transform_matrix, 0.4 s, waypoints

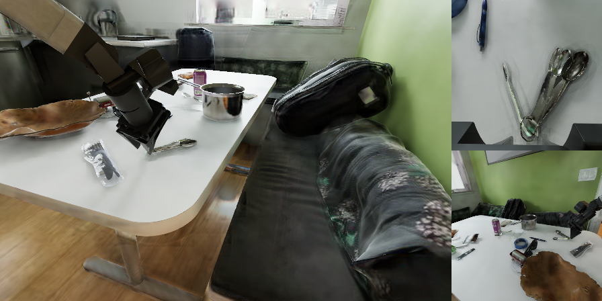R 431 -42 29, 49 36 -79, 33 -92 -22, 36. Camera 190 -508 299, 68 55 -48, 65 -76 4
matrix: 0.808 0.327 0.491 0.431 0.153 -0.920 0.361 -0.042 0.570 -0.217 -0.793 0.029; gripper: 0.036

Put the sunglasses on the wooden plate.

matrix: 0.761 0.425 0.491 0.420 0.241 -0.887 0.394 -0.044 0.602 -0.181 -0.777 0.063; gripper: 0.035
